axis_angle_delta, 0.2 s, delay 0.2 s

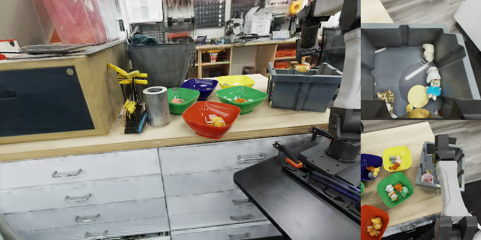R 347 -294 185, 27 -55 -79, -78 -60 15, 29. Camera -182 564 386, 82 -33 -48, -41 -91 -6

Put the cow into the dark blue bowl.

position: 5.9 6.0 7.5; rotation: -0.03 -0.72 0.69 14.6; gripper: 2.8
